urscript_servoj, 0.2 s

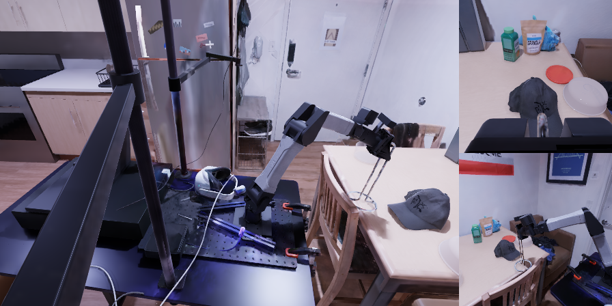R joints 35 123 99 -4 34 13, 529 264 277, 92 -4 -39, -2 -100 7, 7. Camera -4 -630 831, -11 83 -54, 99 13 0
servoj([0.6122, 2.1394, 1.7199, -0.0682, 0.5988, 0.2207])
rq_move(230)

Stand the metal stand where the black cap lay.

servoj([0.4856, 1.9679, 1.5492, 0.1078, 0.2474, 0.0662])
rq_move(255)
